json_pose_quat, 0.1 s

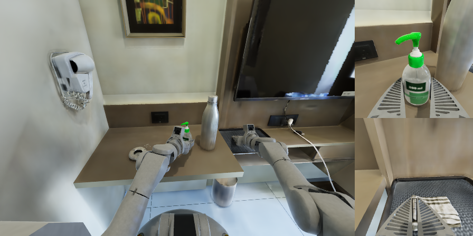R 558 -365 -10, 88 0 -47, 0 -100 1, 9. L 422 -22 68, 86 -32 -41, -35 -94 -1, 67. Base. Camera -242 26 555, 89 1 -46, 0 -100 0
{"right": {"position": [0.558, -0.365, -0.010], "rotation": [0.002, 0.857, 0.003, 0.515], "gripper": 0.009}, "left": {"position": [0.422, -0.022, 0.068], "rotation": [0.094, 0.826, -0.150, 0.536], "gripper": 0.067}, "base": [0.000, 0.000, 0.000]}

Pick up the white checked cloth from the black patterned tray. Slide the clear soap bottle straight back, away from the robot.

{"right": {"position": [0.557, -0.377, 0.023], "rotation": [0.001, 0.857, 0.003, 0.515], "gripper": 0.000}, "left": {"position": [0.425, -0.021, 0.075], "rotation": [0.095, 0.824, -0.150, 0.537], "gripper": 0.027}}
